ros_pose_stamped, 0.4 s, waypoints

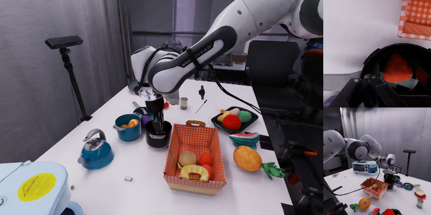R 701 -38 65, -19 -6 -98, -26 97 -1, 58. Camera 518 512 525, 27 -81 -51, -95 -32 0
pose: {position: {x: 0.7006, y: -0.0385, z: 0.0645}, orientation: {x: 0.130, y: -0.986, z: 0.016, w: 0.101}}
gripper: {position: 0.0583}

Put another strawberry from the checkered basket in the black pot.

pose: {position: {x: 0.7068, y: -0.0374, z: 0.1508}, orientation: {x: 0.131, y: -0.986, z: 0.021, w: 0.106}}
gripper: {position: 0.0683}
